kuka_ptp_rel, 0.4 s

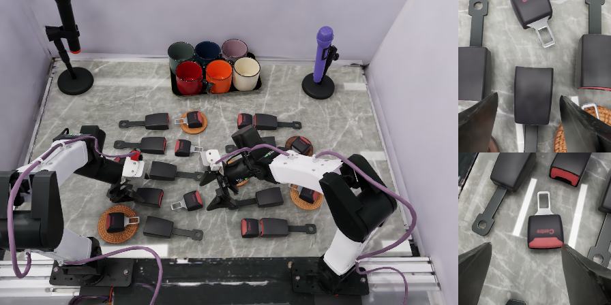R joints 39 101 53 -8 -59 -46, 201 25 85, -31 84 -43, 95 32 -7, 75. L joints 2 85 44 -56 56 100, 215 198 79, -3 -83 -55, -100 6 -3, 65. Camera -165 12 963, 49 -4 -87, 2 -100 6

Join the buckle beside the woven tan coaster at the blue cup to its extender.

R: PTP_REL {A1 0.47, A2 2.67, A3 0.66, A4 1.89, A5 -0.24, A6 -0.48}
R: GRIP(74.3)
L: PTP_REL {A1 1.79, A2 2.01, A3 0.45, A4 -1.08, A5 -1.01, A6 3.52}
L: GRIP(63.7)
